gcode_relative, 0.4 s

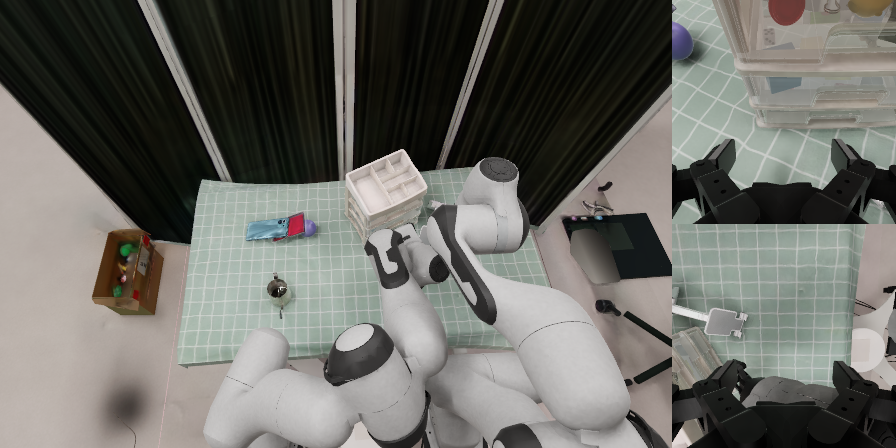R 337 -250 311, 2 0 -100, -100 -1 -2, 85. L 449 -102 89, 58 28 -76, 43 -90 0, 85. Camera -114 50 1233, 49 1 -87, -2 -100 -2

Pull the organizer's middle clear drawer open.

T2 G91 G1 X19.0 Y10.1 Z-9.0
